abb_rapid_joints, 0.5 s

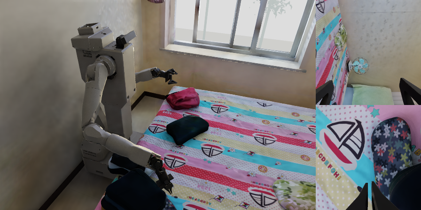R joints -20 -51 21 70 -106 -29 -43, 661 -601 142, 50 -19 -84, -69 -68 -26, 5. L joints -31 4 27 -137 119 29 -21, 415 321 404, 97 -26 1, -1 0 100, 84. Camera 889 -1452 1375, -28 78 -56, 94 34 0
T_ROB_R: MoveAbsJ [-19.6,-51.3,21.4,69.6,-105.6,-28.6,-42.7], vmax, fine, tool0;
T_ROB_R: g_MoveTo 4.8;
T_ROB_L: MoveAbsJ [-31.0,4.3,26.8,-137.0,118.6,28.9,-21.3], vmax, fine, tool0;
T_ROB_L: g_MoveTo 84.4;

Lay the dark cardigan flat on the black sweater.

T_ROB_R: MoveAbsJ [-7.4,-58.7,16.2,77.2,-110.5,-25.8,-40.3], vmax, fine, tool0;
T_ROB_R: g_MoveTo 5.3;
T_ROB_L: g_MoveTo 84.3;
